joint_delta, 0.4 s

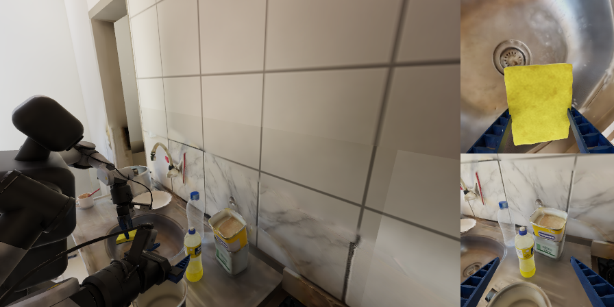R joints 39 -27 -64 -124 57 -67 31, 241 -409 255, 89 38 -27, 39 -92 -3, 101. L joints -66 61 -74 -122 -101 -56 -135, 266 58 37, -3 -37 -93, -49 -81 34, 69. Camera 16 -883 698, 66 69 -30, 73 -69 0

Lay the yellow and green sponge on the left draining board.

L530731559394641536616459
